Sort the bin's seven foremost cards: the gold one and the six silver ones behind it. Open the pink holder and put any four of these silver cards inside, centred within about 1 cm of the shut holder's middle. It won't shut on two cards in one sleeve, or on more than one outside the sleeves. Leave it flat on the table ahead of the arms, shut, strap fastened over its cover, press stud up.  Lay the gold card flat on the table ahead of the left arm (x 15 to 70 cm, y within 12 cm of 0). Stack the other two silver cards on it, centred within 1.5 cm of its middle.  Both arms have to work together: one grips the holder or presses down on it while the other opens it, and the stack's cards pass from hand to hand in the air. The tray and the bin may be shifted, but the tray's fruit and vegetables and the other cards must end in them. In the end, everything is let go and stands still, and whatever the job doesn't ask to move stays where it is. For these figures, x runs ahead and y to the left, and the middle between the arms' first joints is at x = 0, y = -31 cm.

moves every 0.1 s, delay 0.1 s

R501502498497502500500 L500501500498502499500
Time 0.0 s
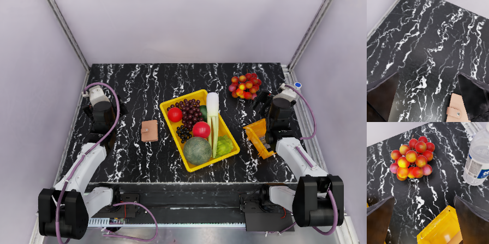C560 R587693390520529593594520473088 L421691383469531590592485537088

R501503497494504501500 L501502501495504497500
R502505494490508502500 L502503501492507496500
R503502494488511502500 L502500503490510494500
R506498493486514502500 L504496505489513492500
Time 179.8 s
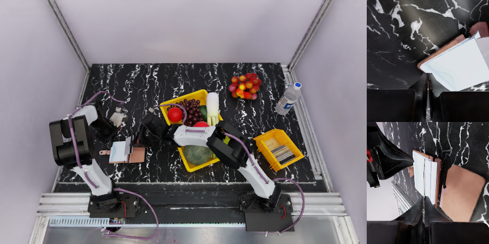C560 R440725356422558524560580503001 L415738358519598501582485445000

R498513491497496502500
R499514491497496501500
R499514491497497500500
R500511494
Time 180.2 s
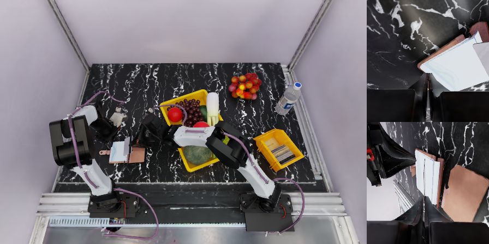C560 R440726355421557522559581504001 L415738358519598501582485445000

R500505496
R499499498
hold
hold
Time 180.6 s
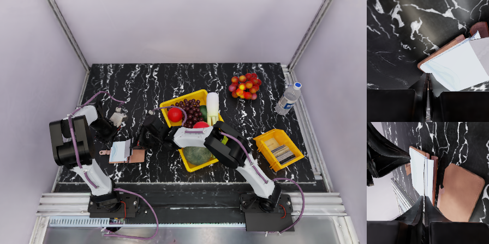C560 R440728354420557520559581503001 L415738358519598501582485445000

hold
R501498498
R502497496501501500500
R504496495
R505494494501503500500
R505493495501502499500
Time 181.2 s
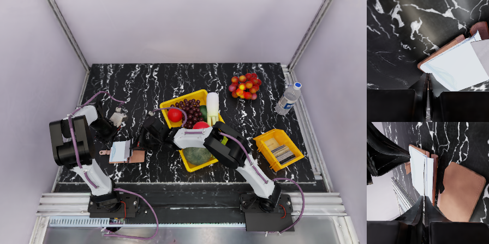C560 R440729353419556520557582503001 L415738358519598501582485445000

R505493495501502498500
R505495497501502497500
R505496499501502497500
R505498499501502497500
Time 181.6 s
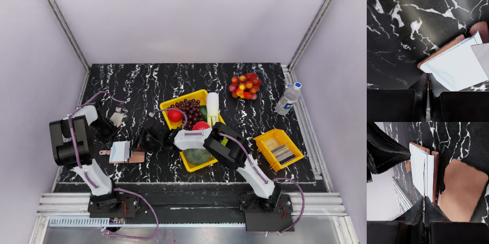C560 R440729352419555520557582503001 L415738358519598501582485445000

R505499500501502497500
R505501500501502497500
R505502500501502497500
R505503500501502497500
R505505500501502497500
R505505500501502497500
R505504500501502497500
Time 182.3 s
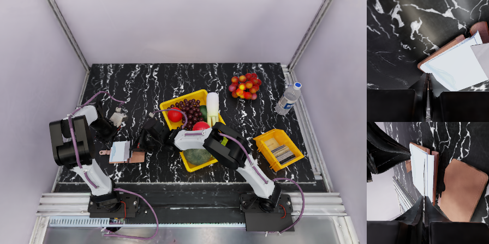C560 R440729352419554521556583503001 L415738358519598501582485445000

R505504500501501496500
R505504500501501496500
R505504500501501496500
R505504500501501496500
R505504500501501496500
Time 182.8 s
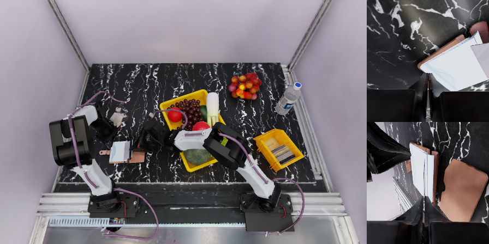C560 R440729352419554521556583503001 L415738358519598501582485445000

R505504500501501496500
R505504500500501496500
R505504500500501497500
R505504500
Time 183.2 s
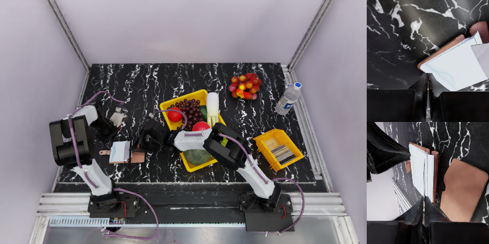C560 R440729351419555522557582503001 L415738358519598501582485445000

R504504501
R504504501
R503504501
R503504500
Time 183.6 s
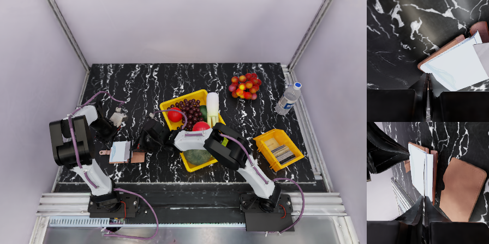C560 R440729351420556522558582503001 L415738358519598501582485445000

R502504500
R502504499
R501504500
R501504499
R501503499
R501503499
R501503499
R501503499
R501503499
R501503499
R501503499
R501503499
R501498500
R501494501
R501493501
R500492502
R499492503
R498491505
R497491505
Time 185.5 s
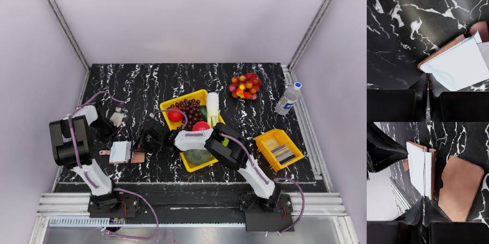C560 R441729351421557522559581503000 L415738358519598501582485445000

R497491505
R497493505
R497494505
R497496505
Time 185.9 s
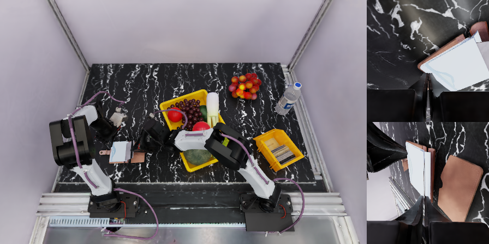C560 R442730351422559521561580503000 L415738358519598501582485445000

R493492507501500505500
R492493507502500505500
R492495507502500505500
R492495507502500505500
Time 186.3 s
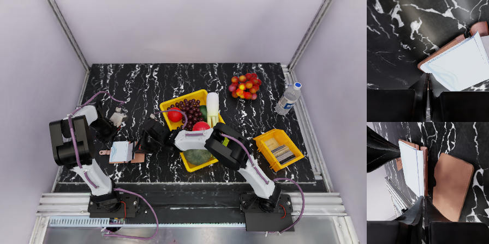C560 R443731350423560521562578502000 L415738358519598501582485445000

R492495507501500505500
R492495507501500505500
R492495507501500505500
R492495507501500505500
R492495507501500505500
R492495507501500505500
R492495506502500505500
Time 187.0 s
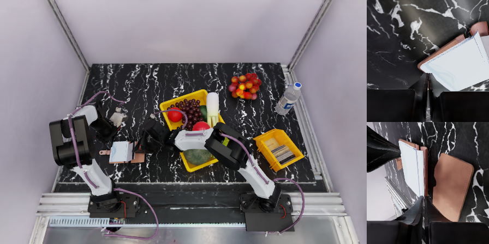C560 R442731351423560520562579502000 L415738358519598501582485445000

R493495506502501504500
R494494504502501503500
R496494504
R497494503
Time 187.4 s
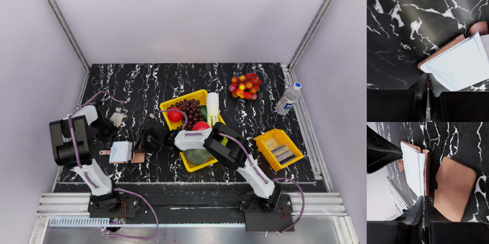C560 R441731351421558520560580503001 L415738358519598501582485445000

R497494503
R498494503
R498494503
R498494503
R498494503
R498495502
R498495502
R498495502
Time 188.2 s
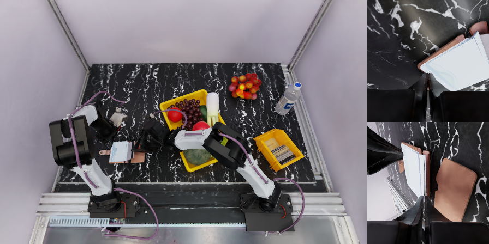C560 R441731352421558521560580503001 L415738358519598501582485445000

R498495501
R498495501
R498495500
R498496499
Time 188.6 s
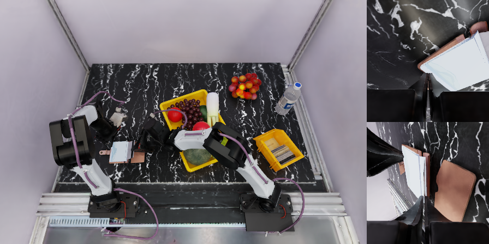C560 R441731352421558522560580502001 L415738358519598501582485445000

R498496498
R498496498
R498496498
R498497498
R499497498
R499497498
R499497498
R499498498
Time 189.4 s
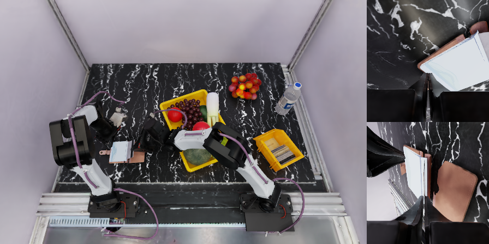C560 R441731353421557523559580503001 L415738358519598501582485445000

R499498498
R500498498
R500498498
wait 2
R500496499
R501494499
R501492499
R501490499
R500489499
R498489499
R498489499
R499490499
R500493499
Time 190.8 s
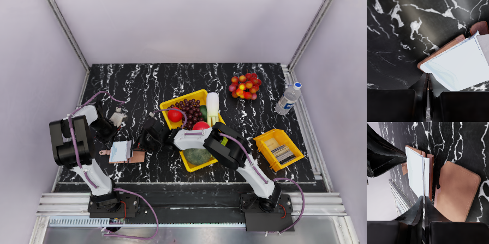C560 R440730353421557522559580503001 L415738358519598501582485445000

R500495499
R500497499
R500498499
R500500500
R500501500
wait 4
R501500499
R503499499
R505497499
R507496499
R507495498
R508493498
R508490497
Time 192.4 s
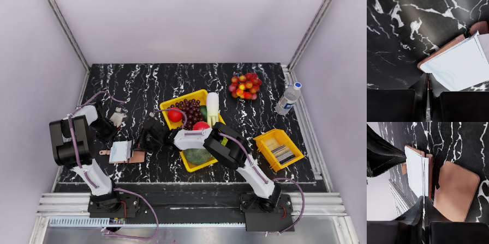C560 R441730353421557522559580503001 L415738358519598501582485445000

R507487497
R506488497
R506491497
R504492497
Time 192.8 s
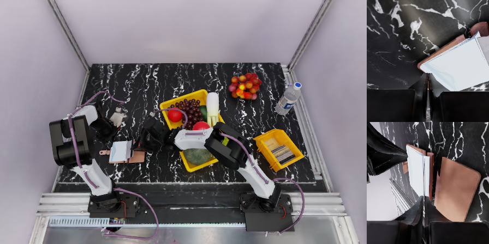C560 R441729352421557522559581503001 L415738358519598501582485445000

R502492497
R500494497
R499498497
R499501497
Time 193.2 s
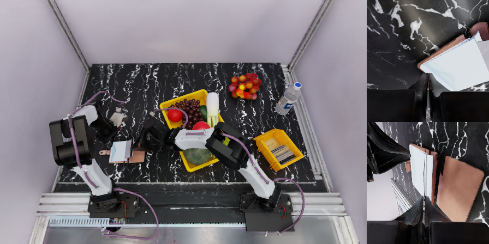C560 R441728352421556523559581503001 L415738358519598501582485445000

R500502499
R500502499
R500502499
R500502499
R500502499
R500502499
hold
R500502499
R500502499
R500502499
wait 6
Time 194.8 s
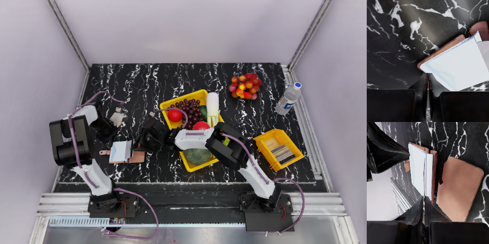C560 R441728352421557522559581503001 L415738358519598501582485445000

hold
R499500500499499500500
hold
R499500500499498501500
R499502500
R500504500
R500506500
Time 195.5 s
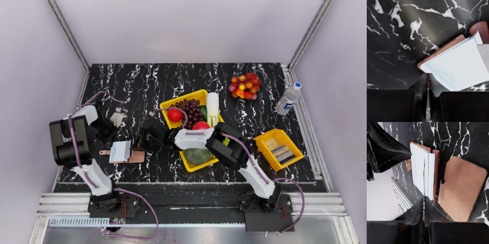C560 R441727352420557521559581503001 L415738358519598501582485445000

R500507500
R500507500
R500508501
R500510501
